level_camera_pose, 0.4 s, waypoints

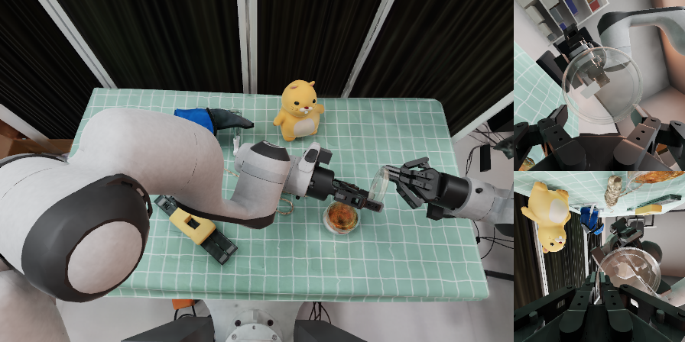R 302 651 248, -94 -2 33, -33 0 -94, 4. L 267 672 185, 94 1 -34, -17 -85 -50, 85. Camera 845, 0 93 36, 100 0 0
R576663312406498533467500406004 L567668296594501466483415450085

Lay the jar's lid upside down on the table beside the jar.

R586665308413541528470503405000 L542660307591519462487428432085
